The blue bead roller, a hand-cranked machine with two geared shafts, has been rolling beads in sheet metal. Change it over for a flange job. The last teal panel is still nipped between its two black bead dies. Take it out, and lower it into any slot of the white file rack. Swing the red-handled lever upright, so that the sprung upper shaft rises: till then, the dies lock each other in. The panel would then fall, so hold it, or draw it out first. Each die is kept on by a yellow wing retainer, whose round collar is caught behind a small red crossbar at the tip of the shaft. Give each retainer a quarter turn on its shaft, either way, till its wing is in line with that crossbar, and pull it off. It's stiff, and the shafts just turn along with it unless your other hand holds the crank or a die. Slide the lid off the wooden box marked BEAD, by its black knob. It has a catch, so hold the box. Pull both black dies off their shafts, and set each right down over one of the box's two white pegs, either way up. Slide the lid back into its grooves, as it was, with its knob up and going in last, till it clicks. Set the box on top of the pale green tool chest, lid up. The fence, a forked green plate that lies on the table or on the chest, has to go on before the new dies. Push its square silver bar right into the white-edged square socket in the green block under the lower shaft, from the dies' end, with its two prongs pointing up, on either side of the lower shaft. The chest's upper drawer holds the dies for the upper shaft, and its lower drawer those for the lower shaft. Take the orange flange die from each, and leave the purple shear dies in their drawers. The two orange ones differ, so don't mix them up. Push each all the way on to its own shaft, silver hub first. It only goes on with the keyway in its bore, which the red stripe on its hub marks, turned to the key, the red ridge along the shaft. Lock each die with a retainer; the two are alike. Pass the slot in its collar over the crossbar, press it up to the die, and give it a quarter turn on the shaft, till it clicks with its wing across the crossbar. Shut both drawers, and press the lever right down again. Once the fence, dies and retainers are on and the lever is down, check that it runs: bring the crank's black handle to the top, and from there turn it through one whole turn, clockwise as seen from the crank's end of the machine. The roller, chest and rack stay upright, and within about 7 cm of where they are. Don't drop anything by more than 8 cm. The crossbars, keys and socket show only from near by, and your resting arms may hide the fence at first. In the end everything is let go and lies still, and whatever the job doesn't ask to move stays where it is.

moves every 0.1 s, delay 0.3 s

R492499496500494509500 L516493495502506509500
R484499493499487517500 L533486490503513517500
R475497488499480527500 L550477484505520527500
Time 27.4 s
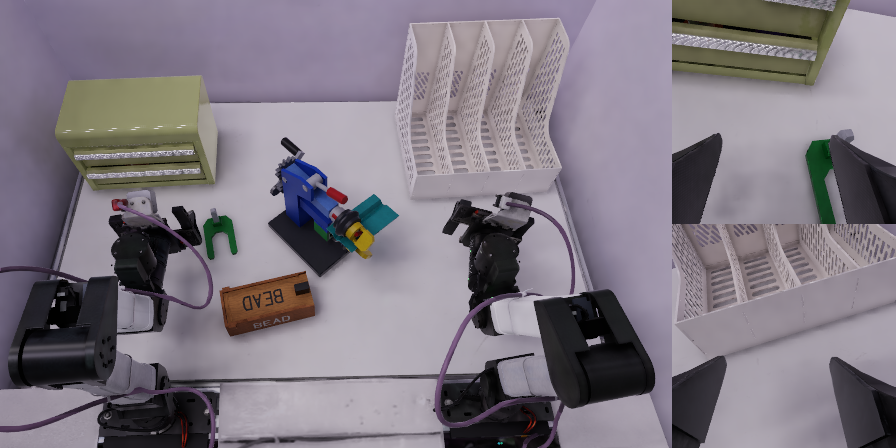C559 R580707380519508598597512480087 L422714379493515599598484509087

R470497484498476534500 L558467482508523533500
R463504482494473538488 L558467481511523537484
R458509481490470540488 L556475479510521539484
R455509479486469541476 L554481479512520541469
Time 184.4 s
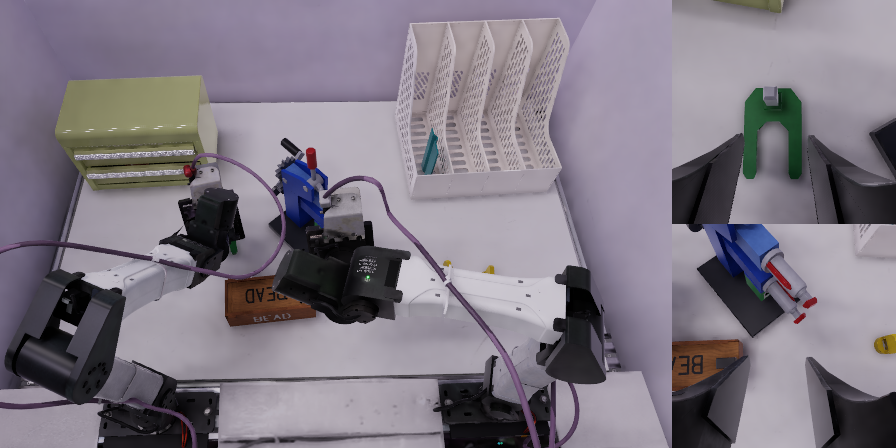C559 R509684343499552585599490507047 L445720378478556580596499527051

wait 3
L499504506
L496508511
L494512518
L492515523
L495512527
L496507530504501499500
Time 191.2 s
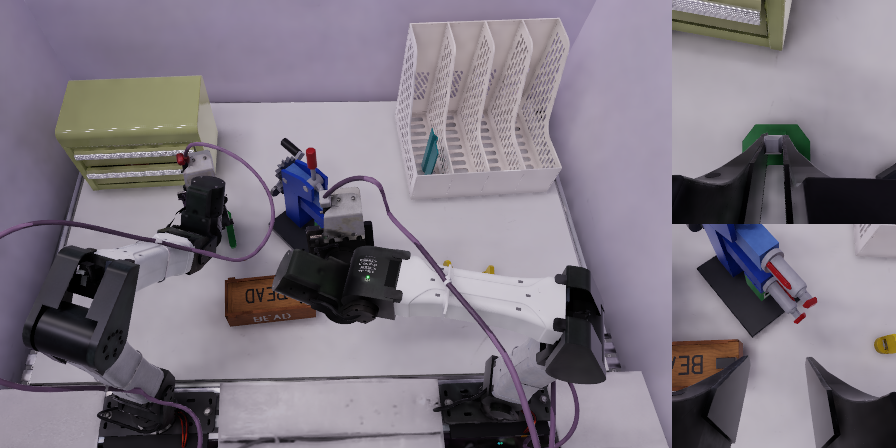C559 R509684343499552585599490507047 L441721389480552583596495526012

L501490503
L501494502
L500497502
L500498502
L501498502
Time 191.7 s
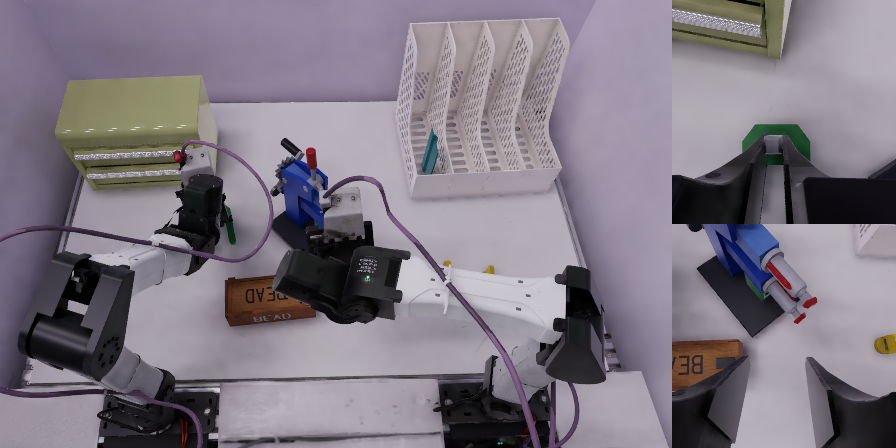C559 R509684343499552585599490507047 L441717389480549585596494526012

L501498502
L500498502
L500498502
L500498502
L500498502
L500498501
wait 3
R497495502497489501532 L510486494495499490490
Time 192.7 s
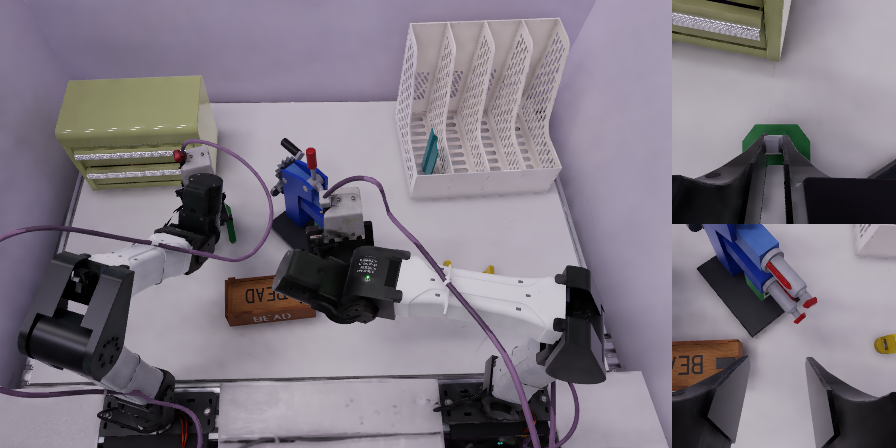C559 R509684343499552585599490507047 L441717389480549585596493526012

R494490504495479503532 L520472487490498481490
R491482507496467505530 L532455479485497469490
R484468508499460509509 L540449470480497461490
R478463506508455510506 L543458460474497457490
R472465505517453509500 L546470452467498456490
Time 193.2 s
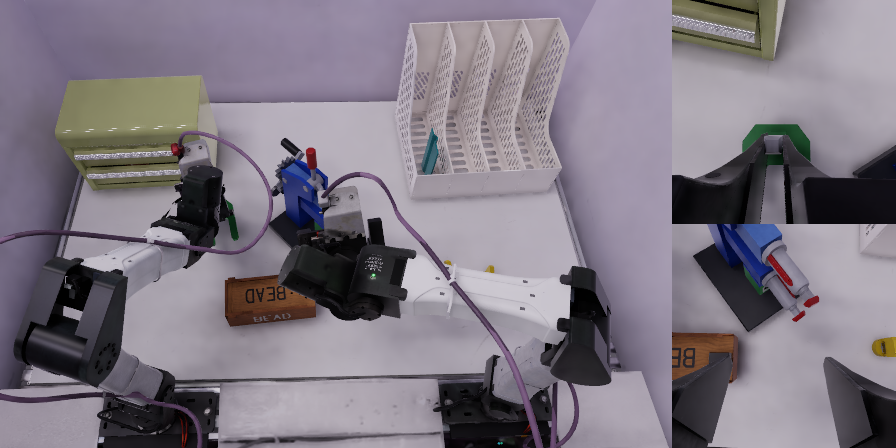C559 R511687344494556582598488515079 L443710390484552584595487527012

R471469503524452507500 L546475448464499455490
R470465504529453508500 L546472447463498455490
R470458506534455510500 L546467449464498454490
R471453505538457511500 L547464452464498454490
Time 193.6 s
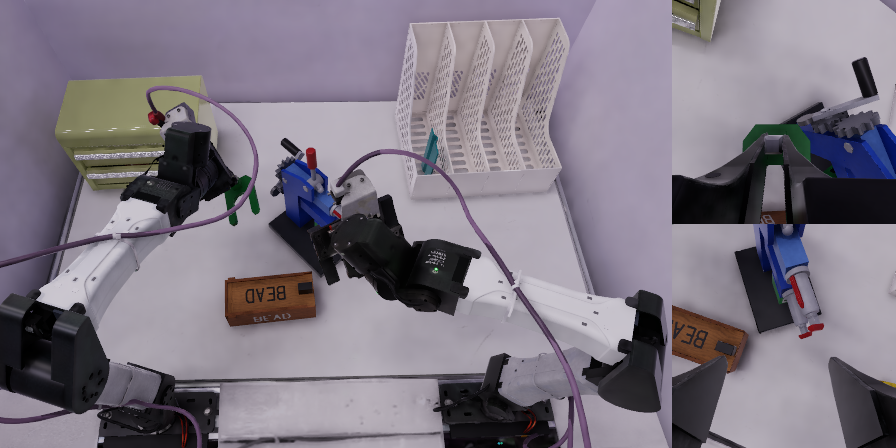C559 R511682347463554576587492549086 L456687385506563577584454530012

R472451503544462511500 L544469457466498458490
R474449501548466510500 L541474462468498461490
R476448499552469511500 L530487472473499472490
R479445500554472511500 L521497480479499480490
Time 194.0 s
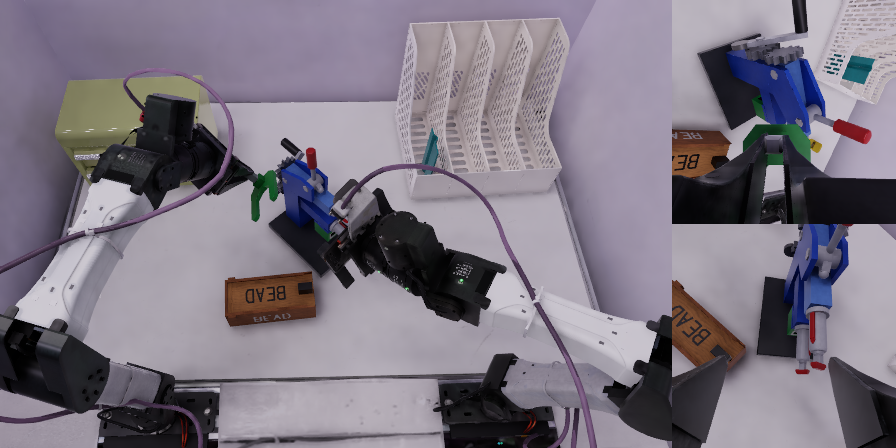C559 R508681349435538566564480574086 L467671375534570562560432543012

R478443502550476512500 L513503488485500488490
R474443502546479512500 L509506493488500493490
R469449502534484511500 L506508495490500495490
R468458502525489509500 L505508497492500496490
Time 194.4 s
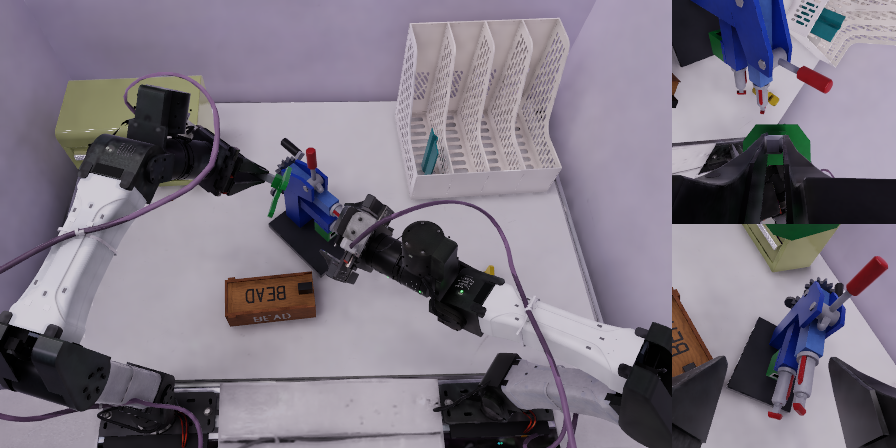C559 R504679351418514556544453576086 L475663368551569551541428556012

R478463499517492508500 L505508498493500497490
R485461497513495509500 L504509498493500497490
R492461494511495509500 L504509498493500498490
R493464494509496509500 L503508498495500499490
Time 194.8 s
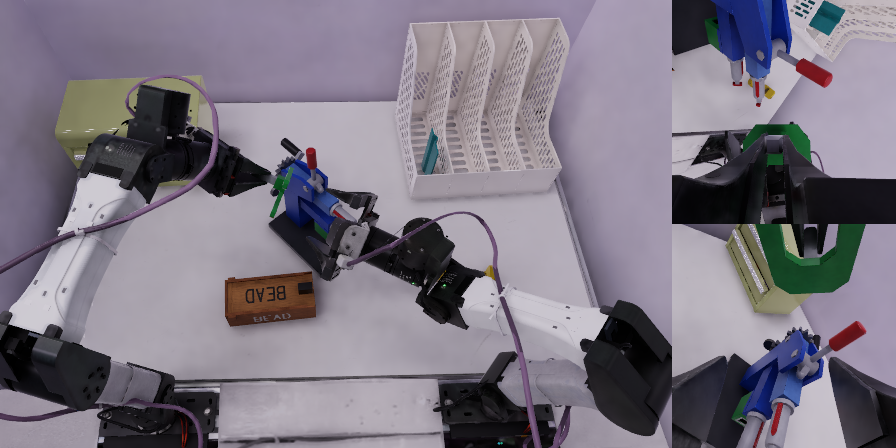C559 R497675355411499546536436568086 L475663367553569549539429558012

R494468494508496508500 L501505498497500499490
R494469494508496508500 L500502498
R495473494507497507500 L500502499
R496482495504498504500 L499502499
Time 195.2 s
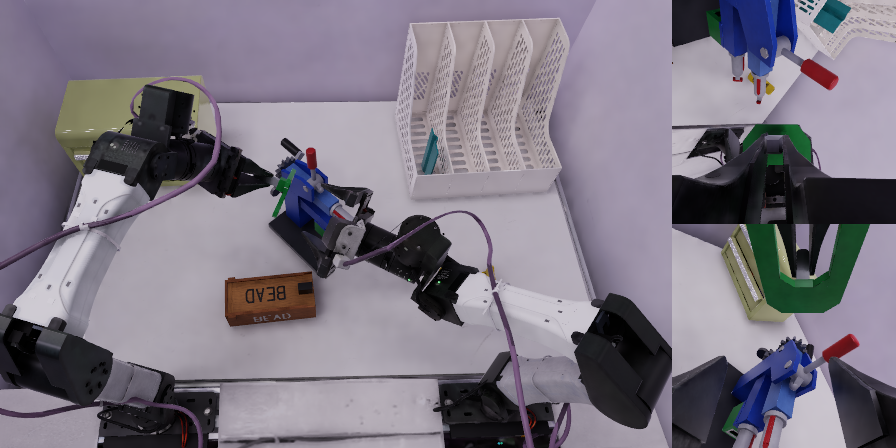C559 R495672355411496545536434566086 L476665367555570545537431562012

R498491496502498502500 L499502499
R499497498 L499502499
hold
R501502501
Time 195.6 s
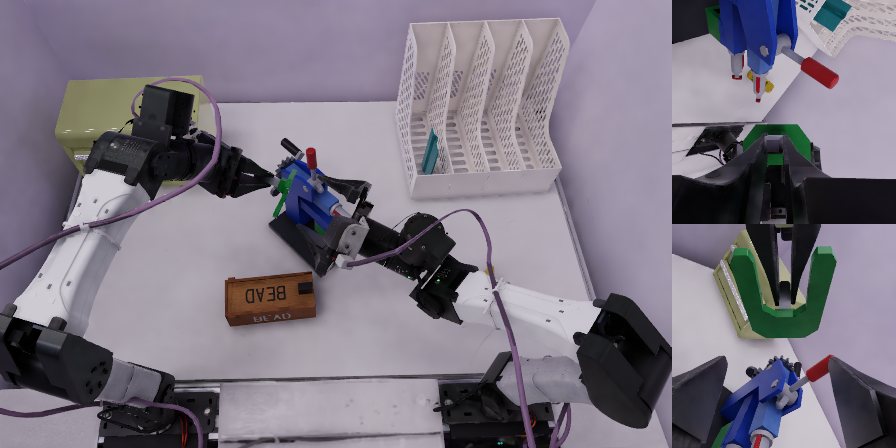C559 R494665354410488542538432562086 L477665367555570545537431562012

R502502501
R502502501 L499498500
R502502501 L499498500
R502502501 L499498500
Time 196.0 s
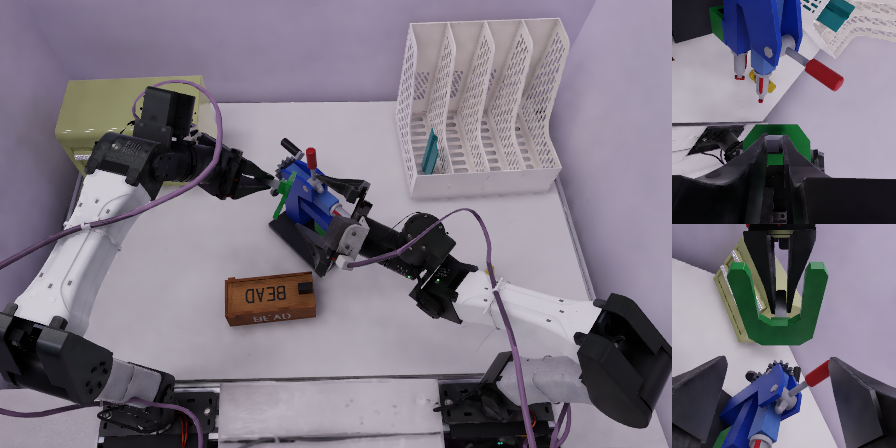C559 R493664354410487541538432562086 L477666366555571544537432563012

R501502501 L499497501
R501502500 L500497501
R501502500 L500498501
R501502500
R500503500
R500504500
R500505501
R500505501
R500504500
R499504500
R500503500
R500503501
R500503501
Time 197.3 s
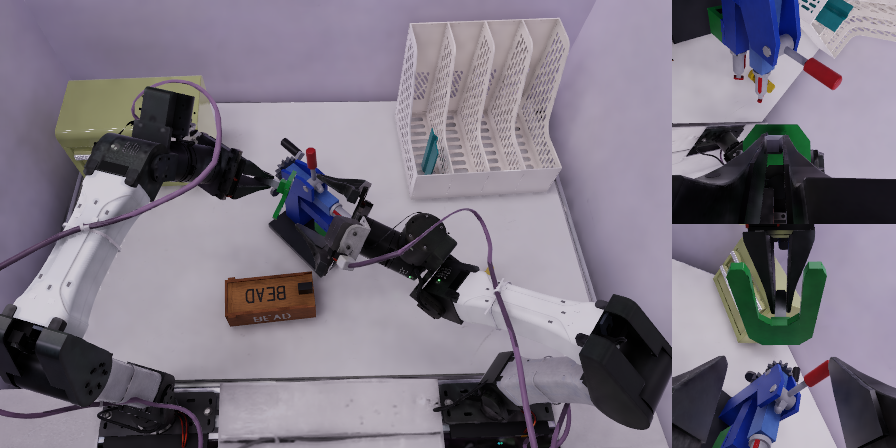C559 R494664354410487541538432562086 L477665366555570545537431563012

R500502500
R499502500
R493501504
R488501508499501499500
R481499512
R476493516
R476489514501502501500
R478489513
R486490508
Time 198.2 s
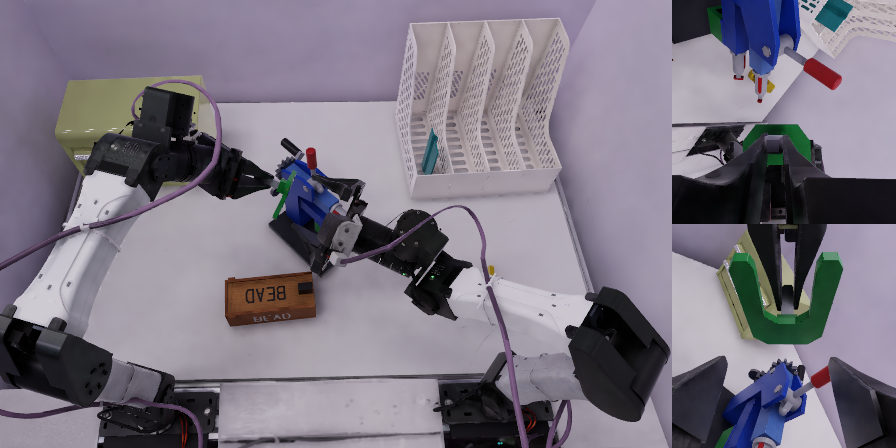C559 R491667356409490541537432564086 L477665366555570545537431563012

R492491506
R496492503
R496492502
R496492502
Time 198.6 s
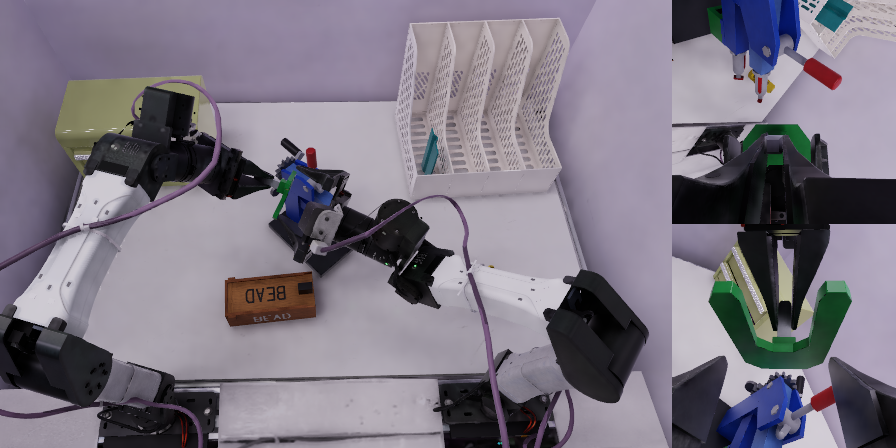C559 R485666359410490542537432563086 L477665366555570545537431563012

R496492502
R497493501
R498496500
hold
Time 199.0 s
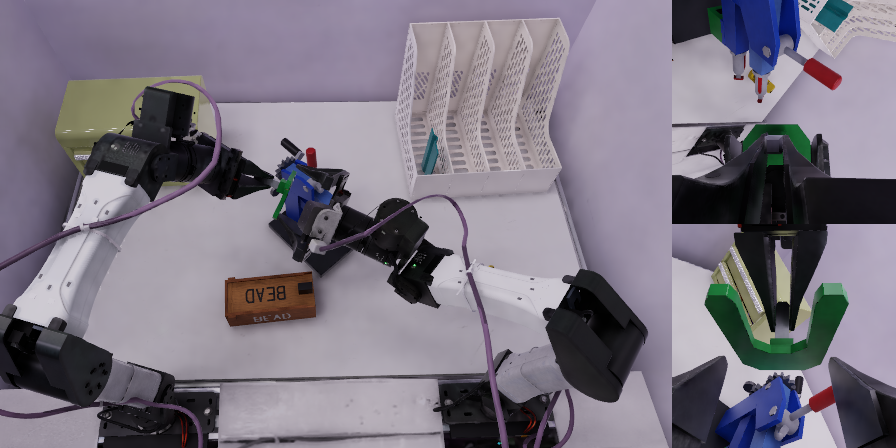C559 R485665359410490542537432563086 L477665366555570545537431563012

hold
hold
R500500500500500499460
R500500500500500499460
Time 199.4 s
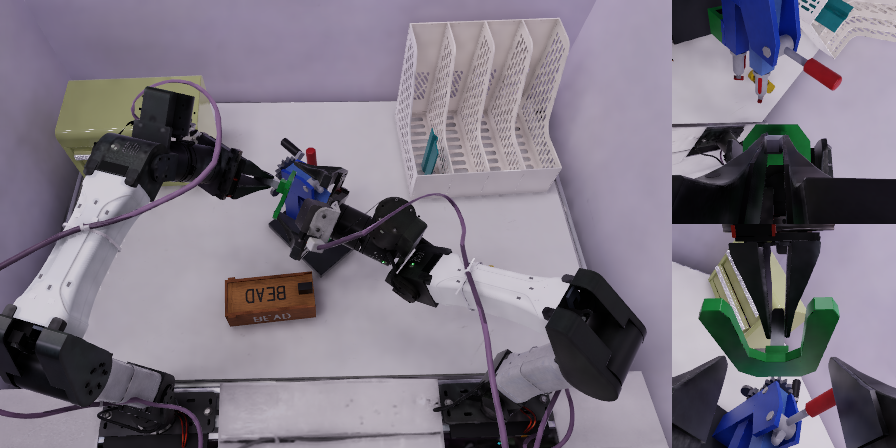C559 R485664360410489543538432562086 L477665366555570545537431563012

R500500500500500499466
R500500500500500500479
R500500500500500500478
R500500500500500500478
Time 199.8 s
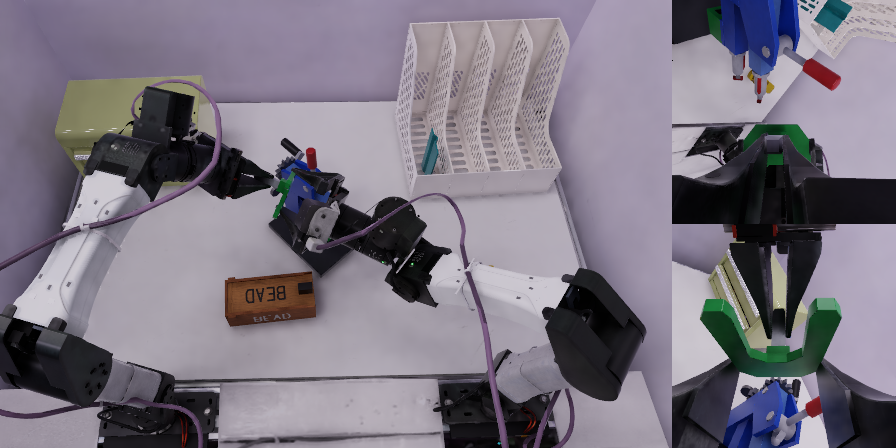C559 R484664360410489543538432562064 L477665367555570545537431563012

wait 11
L500500500500501500514
L500500500500501500513
L500500500500501500512
hold
R500497500
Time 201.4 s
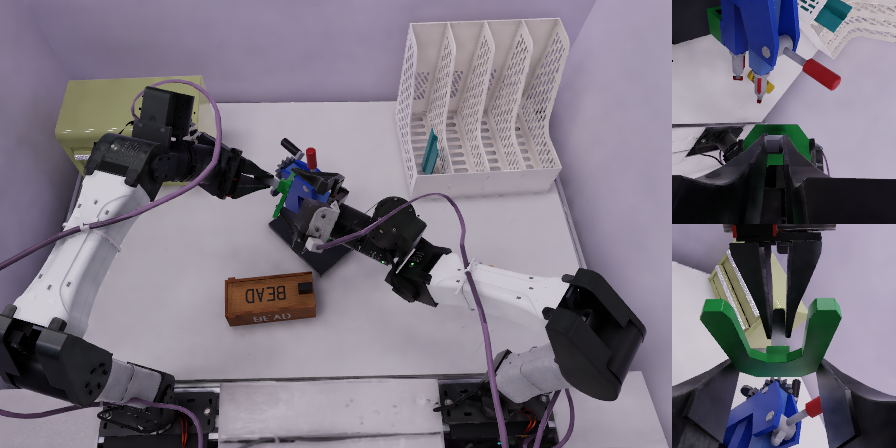C559 R484664360410489543538432562064 L477665367555570545537431563017

R500497500
R500497500
R500497500 L499500499499500500509
R500497500 L498499498499500500509
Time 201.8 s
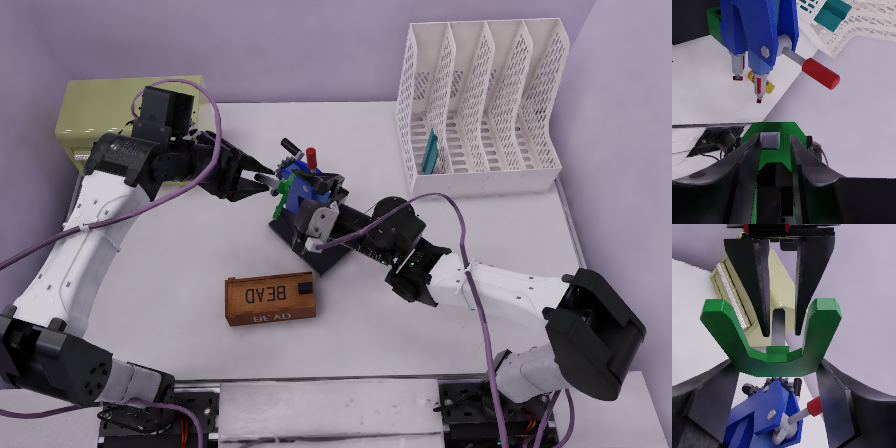C559 R484664360410490543537432563064 L477665367555570545537431562024

R500497500 L493493494499500500507
R500497500 L489487489
R504503494498501502490 L482482486500501502500
R508509487495502503490 L478481482502503503500
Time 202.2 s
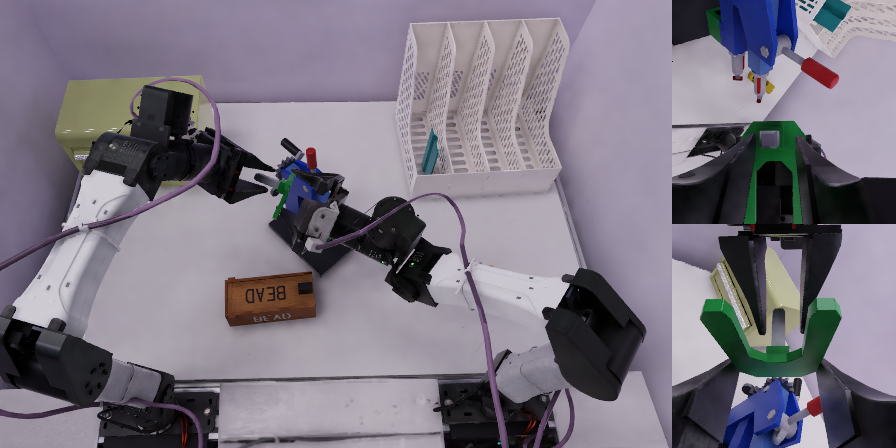C559 R484664360410490543537432563064 L476664367555570545537431562032

R517523471489505507490 L474493486509509510506
R527536457483508510490 L472507491514514516506
R535540450479511513490 L471523500520519523509
R539536453477513516490 L470533507524522527505
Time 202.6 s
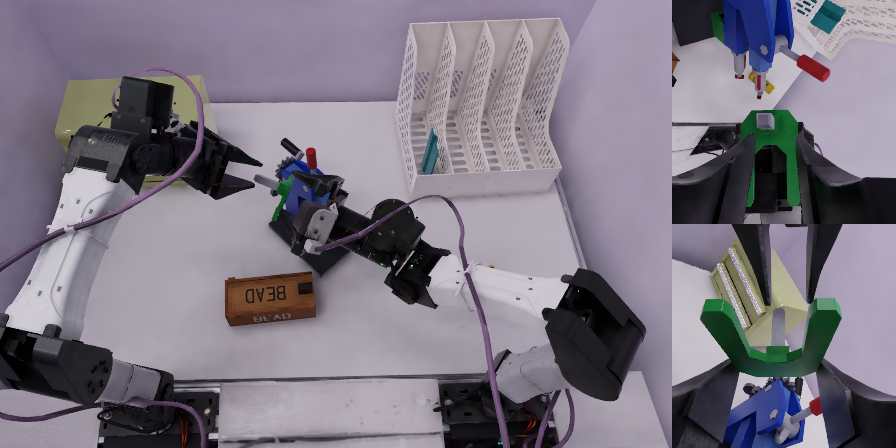C559 R484666358411490544538433563064 L470659365553570547538430560033

R544541470473517515490 L467541512527524531507
R547549484469519512490 L465541517531524533500
R550558497465520509490 L465536521533524534500
R550566501462520506490 L466532523534523536500
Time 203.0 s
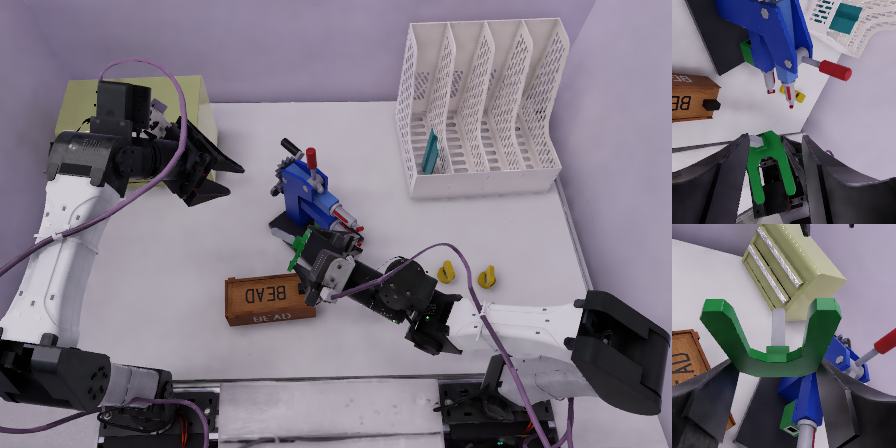C559 R492681341413495550544447572064 L462664365549571551559430541043

R549573502462518504490 L467526525532520539500
R547577503462516501490 L468523526531516542500
R542565511470513501490 L467520526529513544500
R537551517477510502490 L468519525528511545500
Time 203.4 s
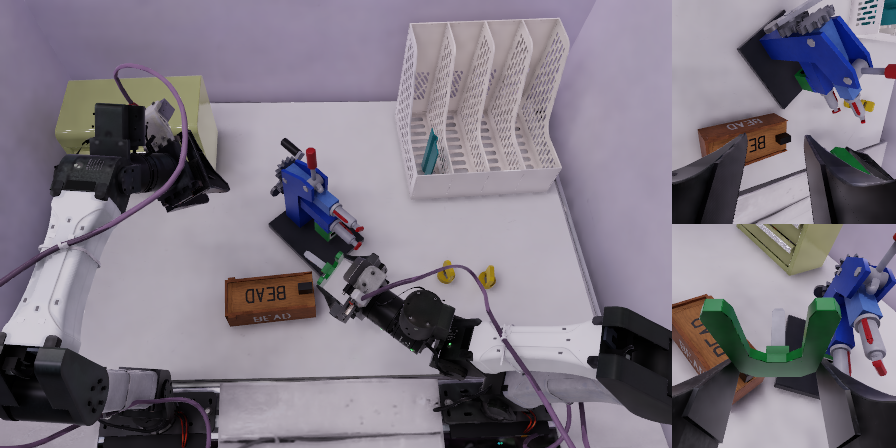C559 R504695337423505563560474575064 L453675368540570559584446507046

R527532522487505504490 L469518524527510545500
R520522524493500505490 L468516525527509546500
R511513523497497506490 L467515525528508546500
R505505521500495507490 L467511526529507546500
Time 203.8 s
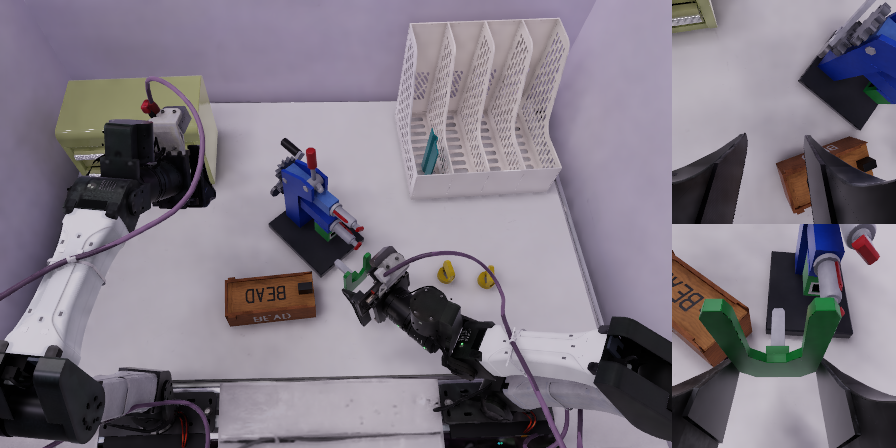C559 R517711343434521572572493569064 L445683373524566571597482483046

R495499516502494507490 L468508526530507545500
R488497514503494506490 L468504526530507545500
R486494510504495506490 L469500527531508544500
R487489510505497506490 L471498526532508544500
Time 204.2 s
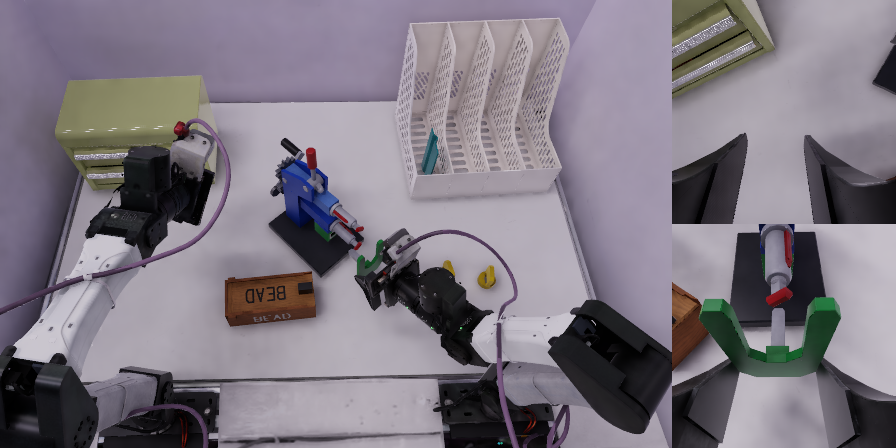C559 R522717352436525573575499566064 L437692376508558581592527472046

R493487507505498505490 L472496525532508544500
R497488504504499504490 L471498524532508545500
R499491502503499503490 L468499521529508543500
R500494501 L467497519527508541500
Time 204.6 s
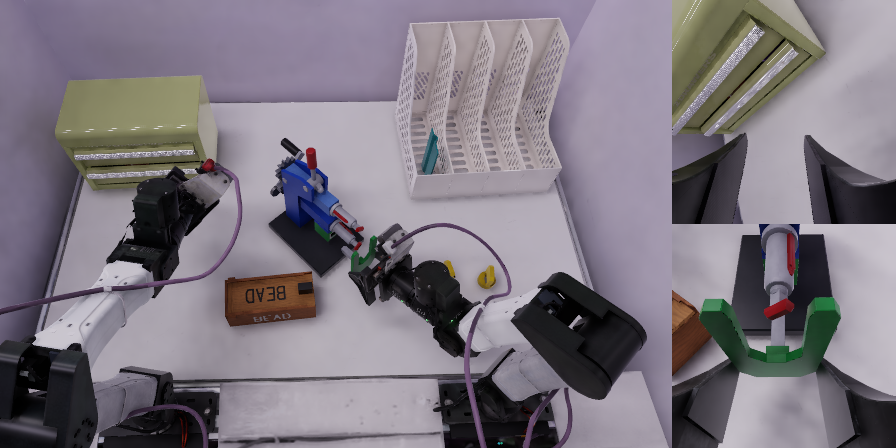C559 R519719355433524570572501569064 L430700382499540592569567472046

R501495501 L463503515518508536500
R501496501 L460510511509507532500
R501496501 L462514511502506527500
R501498500 L466519512497505523500
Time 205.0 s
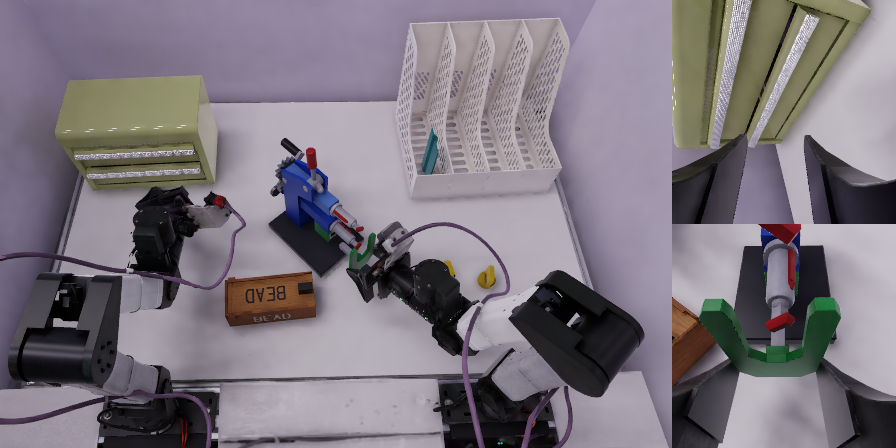C559 R518718356432521570572501569064 L418711387494525597535591479046

L480513521498505516500
L489502528501505510500
R502502499 L498495524503504505500
R502503499 L501495515503503502500
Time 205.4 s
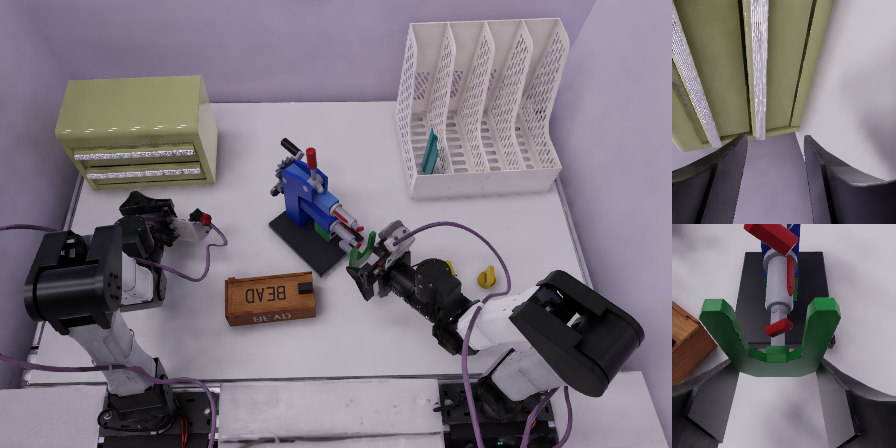C559 R518716356432519570572501570064 L404721390490527596510596474046

R502503499 L502500505
R502503499 L502504500
R501503499 L502504499
R501502499 L501504499
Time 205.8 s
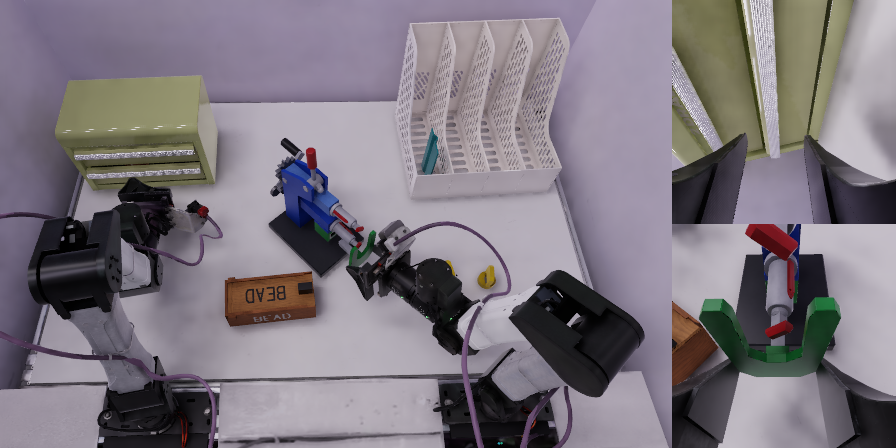C559 R518716356431519570572501570064 L402719397492524597502597476046

L501504499
L501504499
L501503499
hold
hold
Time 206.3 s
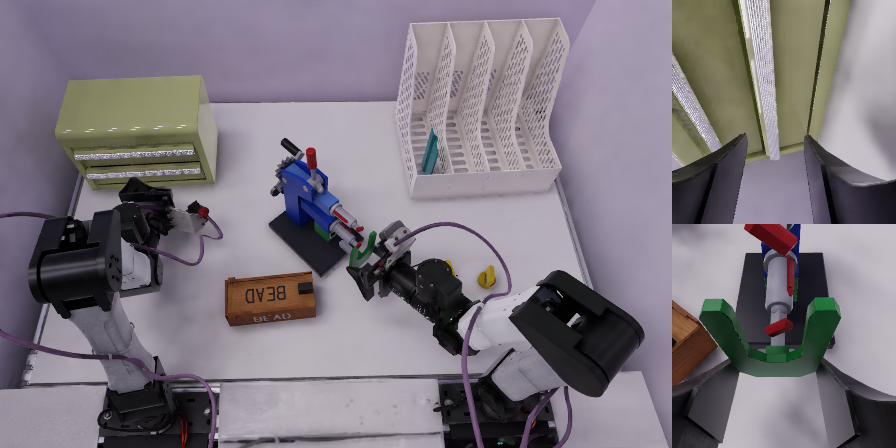C559 R518716356432519570572501570064 L402720398492525597502597475046

hold
hold
hold
hold
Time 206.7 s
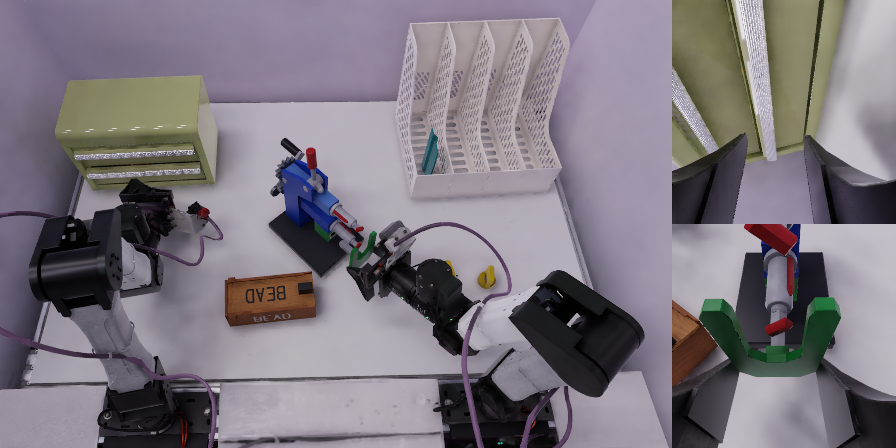C559 R518716356432519570572501570064 L402721398492525597502597475046

L500502498
L500503498
L500503498
R497501504 L500503498
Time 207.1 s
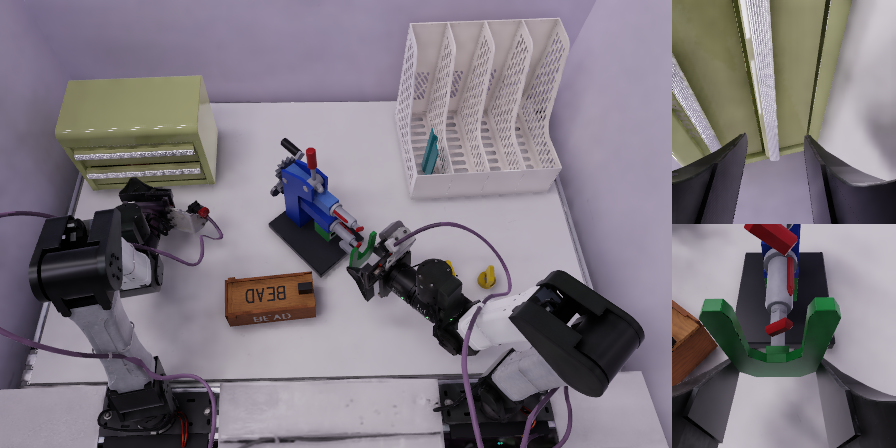C559 R518716356432519570572501570064 L402720398492524597502597476046

R494500508 L500503498
R490500512500500501490 L500502499
R488499515 L500502499
R490499513
R492494509502500503490
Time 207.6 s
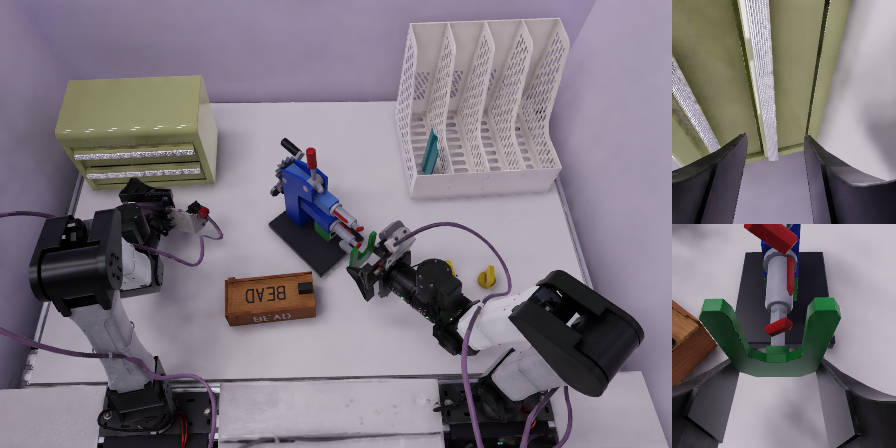C559 R518717356432519570572501570064 L402720398492524597503597476046

R494491507503500503490
R494491506503500503490
R494492506502500503490
R494492506502500503490
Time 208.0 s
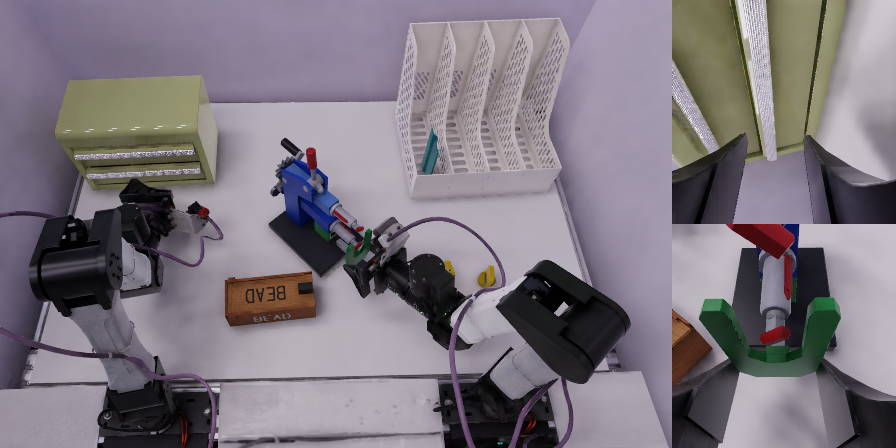C559 R517718358432522570572501569064 L402720397492524597503597476046

R495493505502500503490
R497495503
R499497502
hold
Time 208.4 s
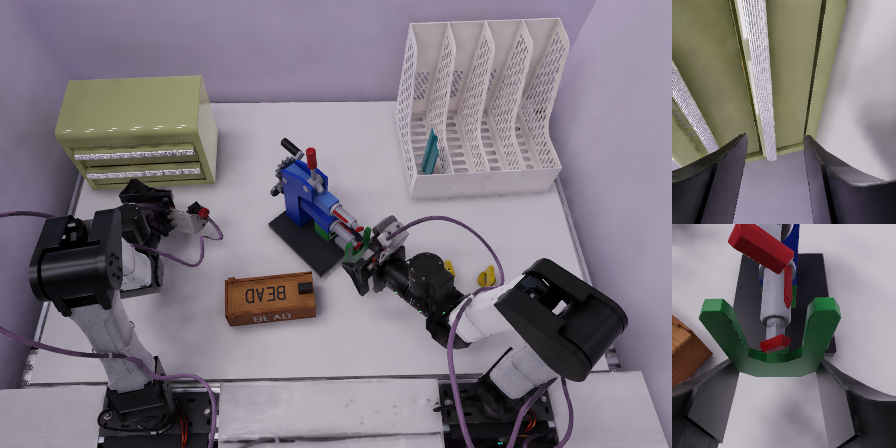C559 R516717359432520570572501569064 L402720397492524597503597476046

hold
hold
hold
hold
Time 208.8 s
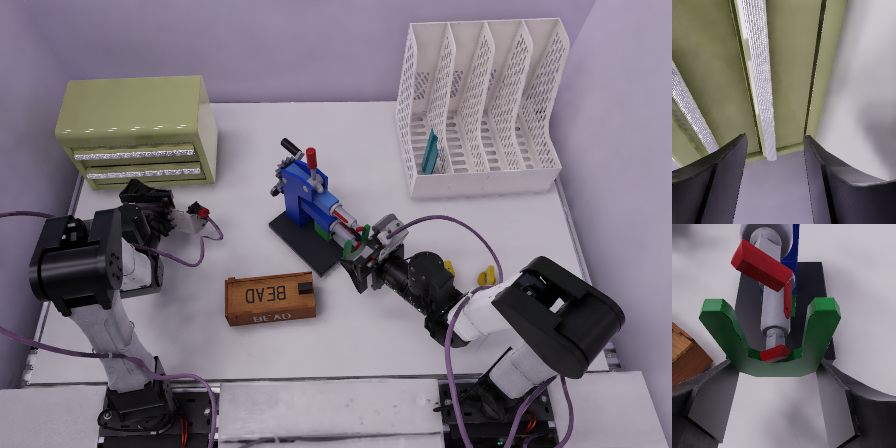C559 R515716360432518571572501569064 L402720397492524597503597476046

R500501499
R499500500
hold
R499500501
hold
R499501500
R499502500
R499502500
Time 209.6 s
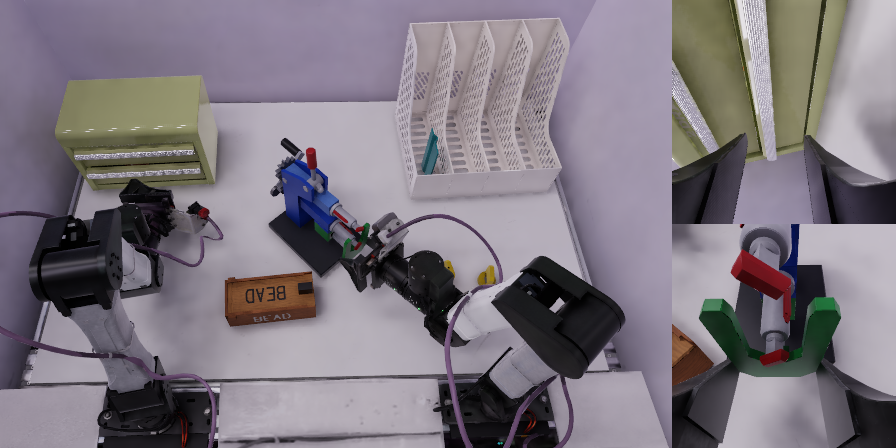C559 R515716360431517571572501569064 L402720397492524597503597476046

R500503500
R499503500
R499504500
R499504501
R498503501
R498502501
R498501501
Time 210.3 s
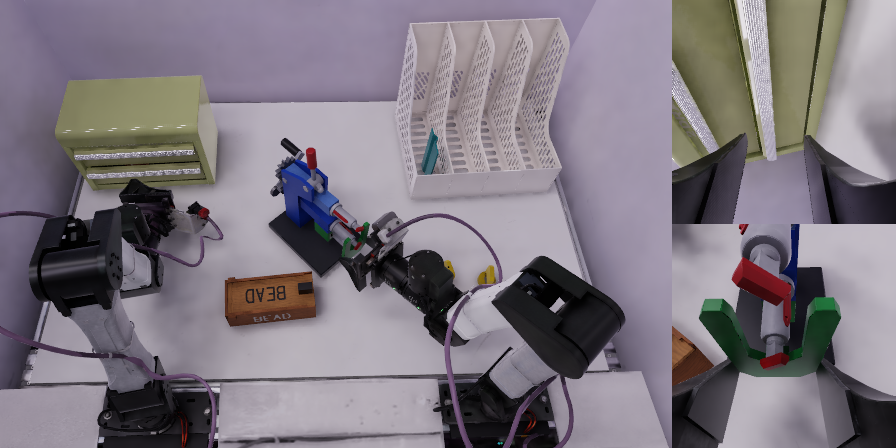C559 R515715361431517571572501569064 L402720397492524597503597476046

hold
R499500501
hold
R499500501
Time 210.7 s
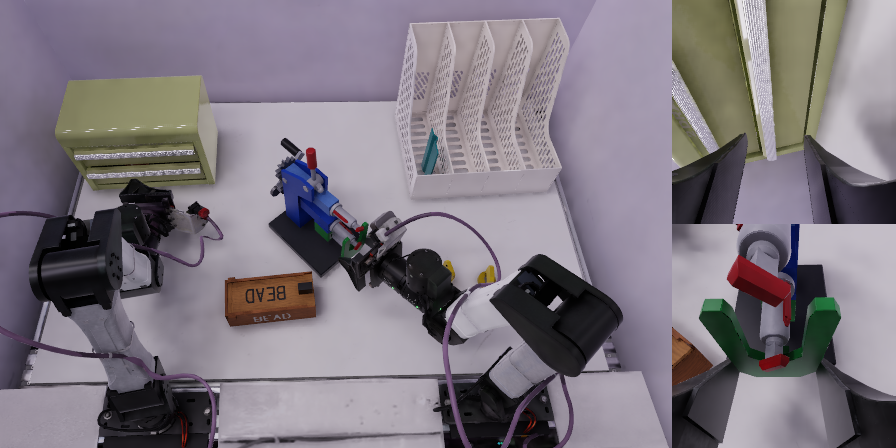C559 R514716361432518571572501569064 L402720397492524597503597476046

hold
R498500501
R498500501
R498500502
R498500502
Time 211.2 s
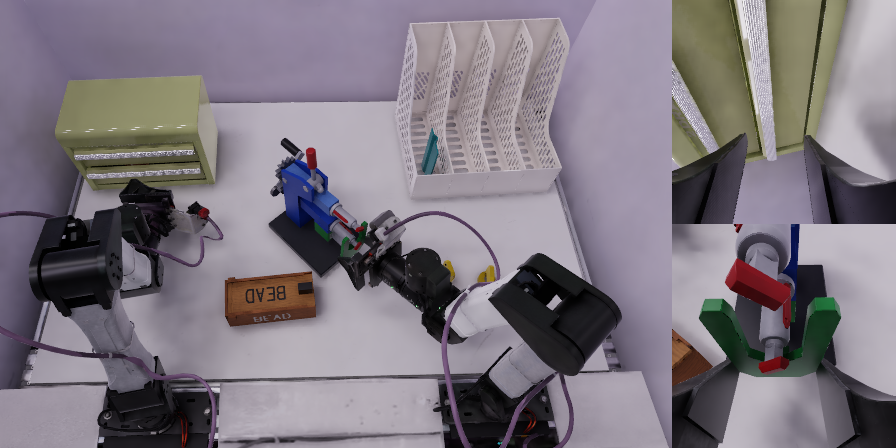C559 R514716361432518571572501569064 L402720397492524597503597476046

R497500503
R497500503
R496500504
R495500505
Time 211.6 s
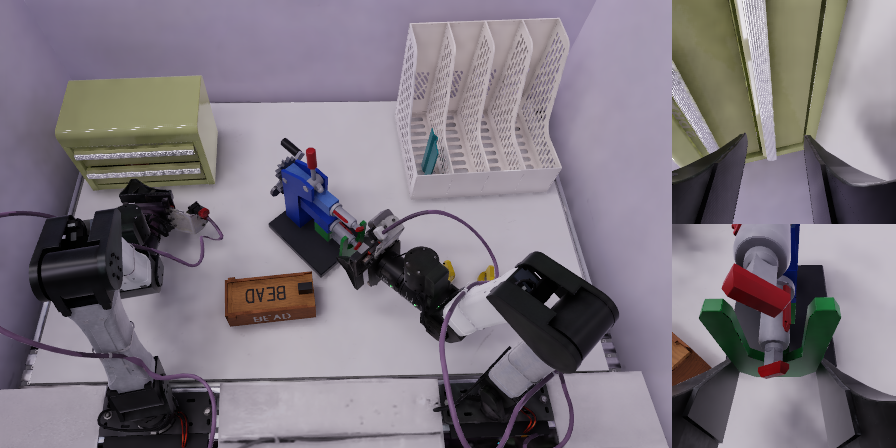C559 R513716362432519571572501569064 L402720397492524597503597476046

R494500505
R494500506
R495500505
R495500505
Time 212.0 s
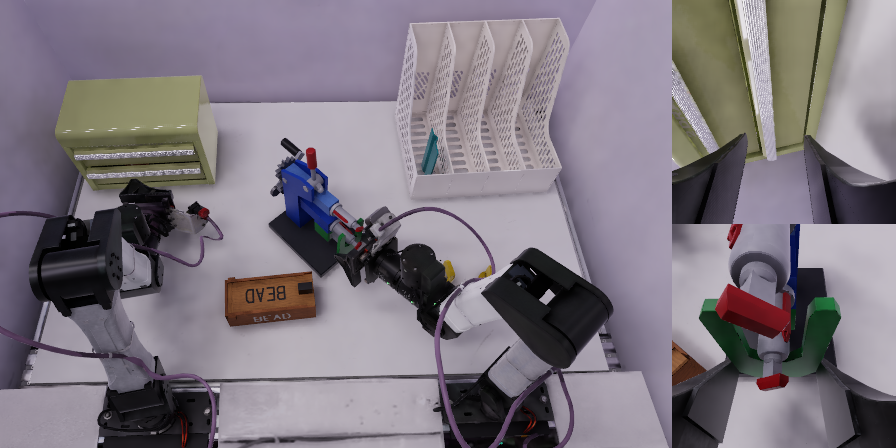C559 R512716363432519571572501569064 L402720397492524597503597476046

R494500505
R495500505
R495500505
R495500505
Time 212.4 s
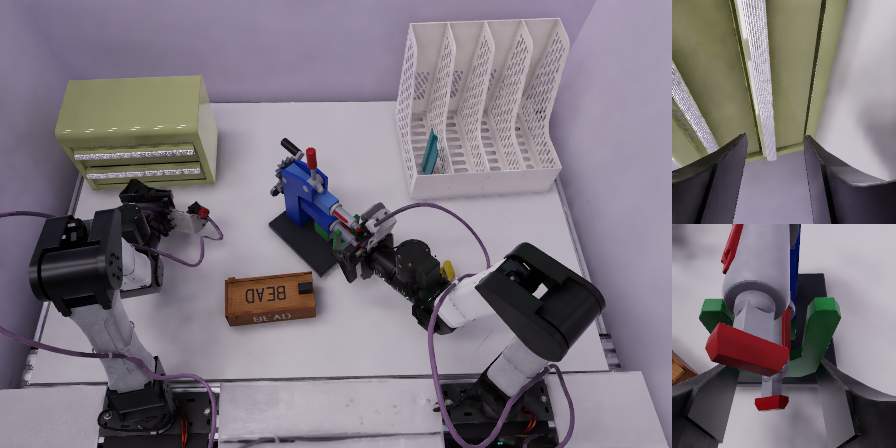C559 R510716365431518570572501570064 L402720397492524597503597476046

R495500505
R494500506
R494500506
R495500505
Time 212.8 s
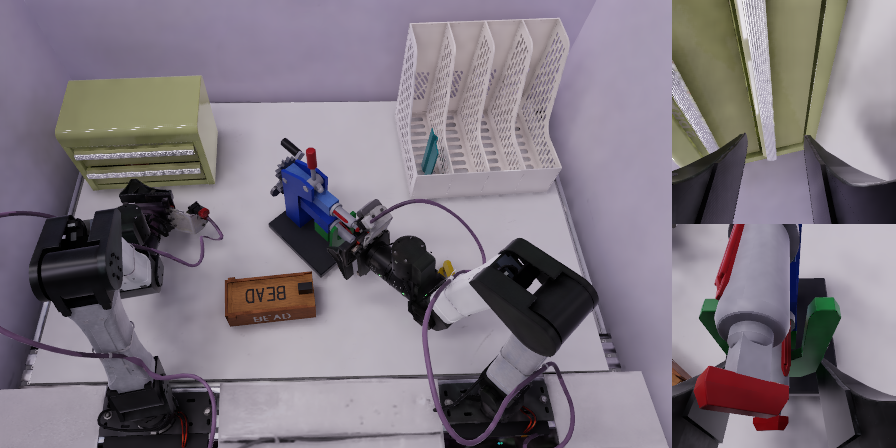C559 R508716367431518570572501570064 L402720397492524597503597476046

R495500505
R500500500
hold
hold
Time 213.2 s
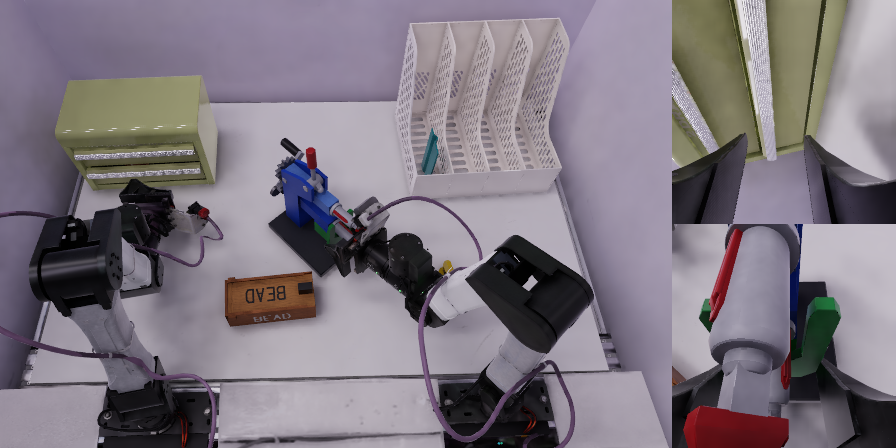C559 R507716368431518570572502570064 L402720397492524597503597476046

hold
R501500500500500500514 L500500506
R501500500500500500512 L499500512499499500500
R501500500500500500522 L499500518
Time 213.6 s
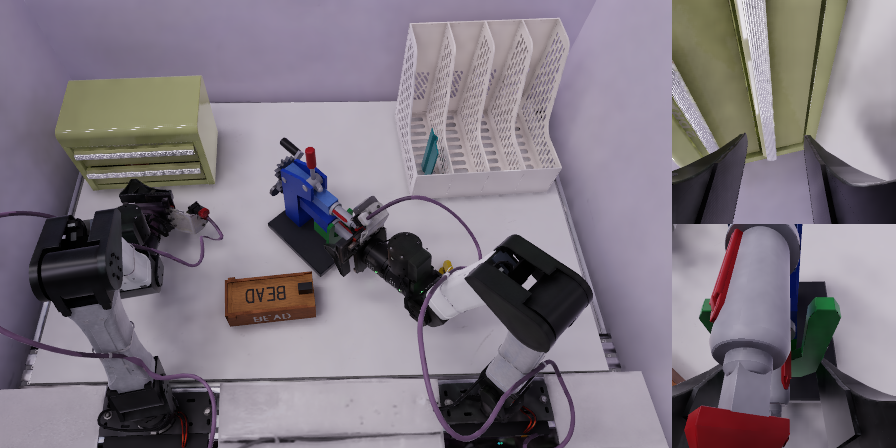C559 R507716369431518570572502570064 L402720397492524597503597476046

R501500499500500500512 L499496523
R506501494500500500509 L500495519
R510501489 L500497513
R519501480 L501498508
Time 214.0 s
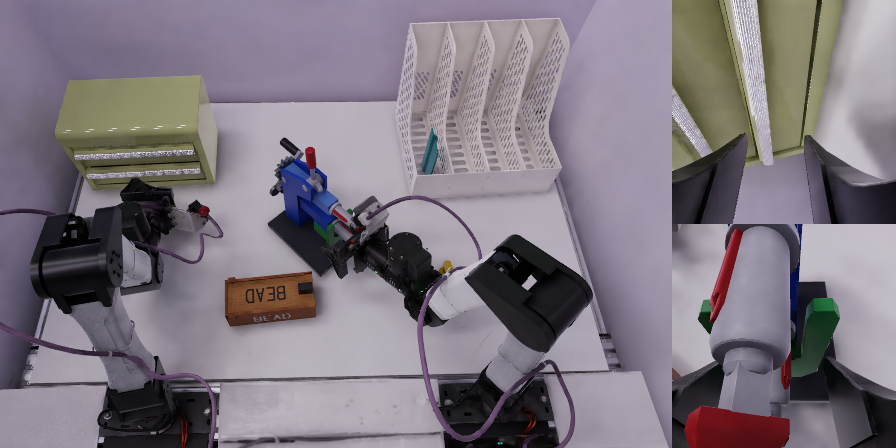C559 R507716369431518570572502570081 L402722400492526596503597474046

R526500472 L501497506
R528496471 L501495506
R527495472502500501500 L501494506
R519497480 L501494506
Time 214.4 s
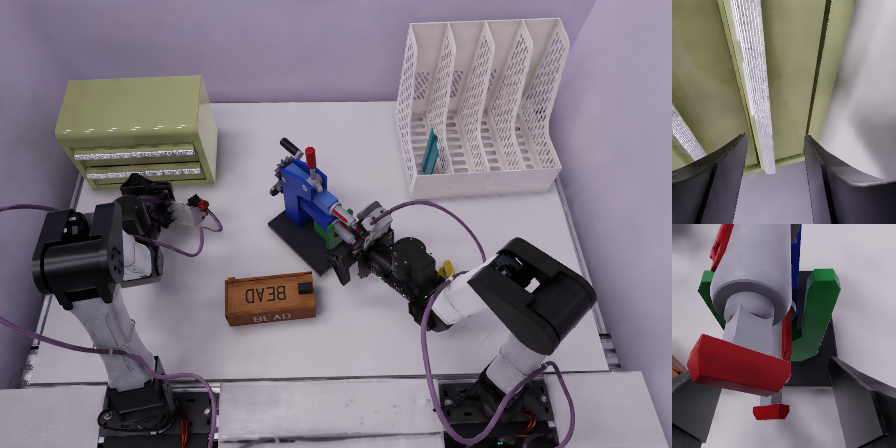C559 R510718365432520570572502570086 L401722402492526596503596474046

R513499486 L501494506
R507502492 L502497504
R505504495
R504504495
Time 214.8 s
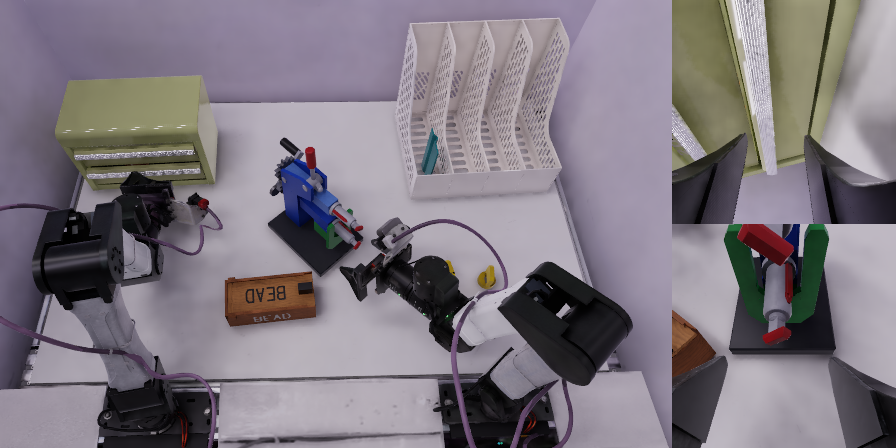C559 R517716358431518570572501570086 L401721403492526596503597474046

R504503496
R504503496
R504503496
R503502497
